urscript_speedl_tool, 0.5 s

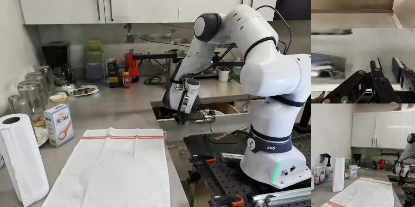R 159 662 1174, -8 92 38, -98 -1 -17, 24. Camera 795, 0 41 91, 100 0 0

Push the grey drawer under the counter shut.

speedl(in_tool([-0.128, 0.000, 0.072, 0.00, -0.24, 0.00]), a=5)
rq_move(185)
